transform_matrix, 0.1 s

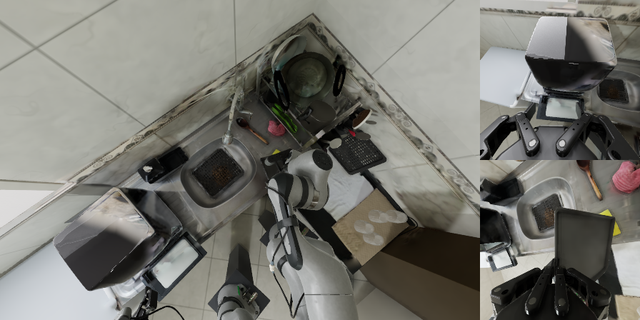R 252 -354 399, 13 29 -95, -42 -85 -32, 6. L 352 269 543, 51 3 -86, 1 -100 -3, 90. Camera 325 -225 1315, 11 -12 -99, -75 -66 0
right matrix: 0.899 -0.419 0.127 0.252 -0.437 -0.851 0.292 -0.354 -0.015 -0.318 -0.948 0.399; gripper: 0.006
left matrix: 0.862 0.009 0.506 0.352 -0.007 -1.000 0.029 0.269 0.506 -0.029 -0.862 0.543; gripper: 0.090

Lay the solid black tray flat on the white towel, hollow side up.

right matrix: 0.897 -0.425 0.123 0.177 -0.443 -0.851 0.282 -0.392 -0.015 -0.308 -0.951 0.390; gripper: 0.000
